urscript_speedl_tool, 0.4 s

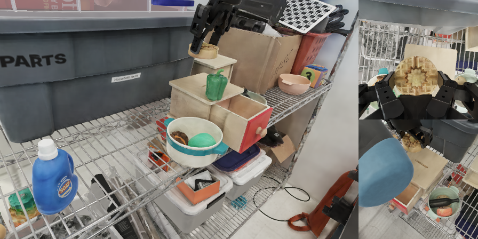R 73 127 566, -20 97 16, 63 0 78, 67. Camera 346, 5 51 86, 100 -9 0

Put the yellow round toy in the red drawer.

speedl(in_tool([-0.138, 0.031, -0.046, 0.03, -0.31, -0.59]), a=5)
rq_move(174)
